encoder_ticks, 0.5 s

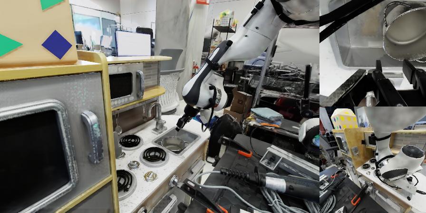R joints -42 59 19 -106 8 185 -47, 627 -248 67, 41 4 -91, -8 100 1, 37. Camera 231 401 473, 60 -71 -36, -75 -66 4
1576,2724,2263,838,2140,4148,1509,37

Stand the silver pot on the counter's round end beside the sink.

1570,2783,2263,897,2120,4136,1484,36
